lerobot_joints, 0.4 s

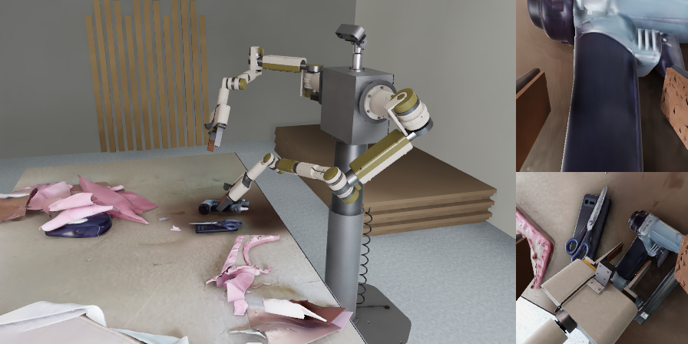R joints 1 35 -110 -89 -54 -125, 542 -225 288, 34 49 -80, 11 -87 -48, 81. L joints 41 104 -60 -10 58 -68, 534 -155 38, 61 -30 -73, -43 -90 0, 64. Camera 1032 1673 881, -32 -88 -34, -94 34 0
{"right_j1.pos": 1.0, "right_j2.pos": 35.4, "right_j3.pos": -110.3, "right_j4.pos": -89.3, "right_j5.pos": -53.8, "right_j6.pos": -125.5, "right_grip.pos": 96, "left_j1.pos": 41.5, "left_j2.pos": 104.2, "left_j3.pos": -60.5, "left_j4.pos": -9.9, "left_j5.pos": 57.8, "left_j6.pos": -68.1, "left_grip.pos": 76}

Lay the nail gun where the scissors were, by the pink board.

{"right_j1.pos": 1.0, "right_j2.pos": 35.4, "right_j3.pos": -110.3, "right_j4.pos": -89.3, "right_j5.pos": -53.8, "right_j6.pos": -125.5, "right_grip.pos": 98, "left_j1.pos": 42.4, "left_j2.pos": 105.4, "left_j3.pos": -57.4, "left_j4.pos": -9.5, "left_j5.pos": 56.5, "left_j6.pos": -68.1, "left_grip.pos": 24}
